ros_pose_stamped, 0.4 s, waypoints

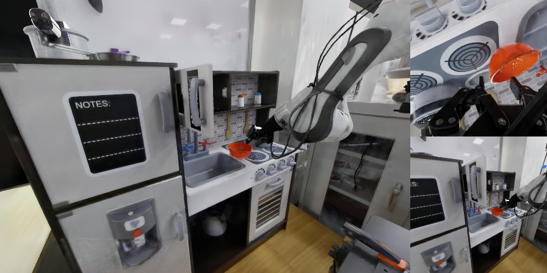R 563 -173 70, 72 8 -69, 26 89 37, 49. Camera 144 334 312, 80 -51 -31, -54 -84 -4
pose: {position: {x: 0.5635, y: -0.1735, z: 0.0699}, orientation: {x: 0.198, y: 0.899, z: 0.127, w: 0.371}}
gripper: {position: 0.0493}

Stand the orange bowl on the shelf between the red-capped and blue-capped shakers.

pose: {position: {x: 0.5905, y: -0.1750, z: 0.0379}, orientation: {x: 0.190, y: 0.901, z: 0.117, w: 0.371}}
